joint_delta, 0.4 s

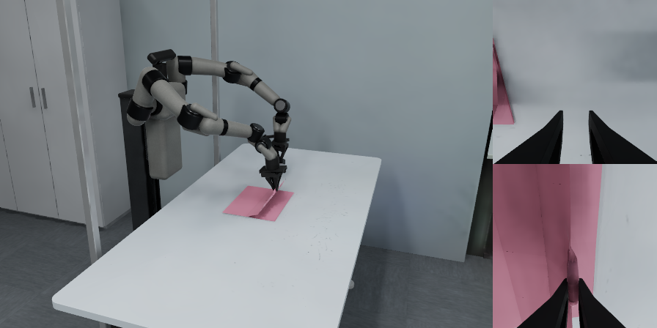R joints -62 17 -73 -78 -2 51 -54, 523 -50 80, 14 -1 -99, 99 -2 14, 8. L joints -84 26 -101 -53 -46 -56 -19, 462 219 112, 0 1 -100, 1 100 1, 22. Camera 996 -1719 819, -32 88 -34, 94 34 0

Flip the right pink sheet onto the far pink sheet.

R566412544669424411515492 L500500500500500500500502
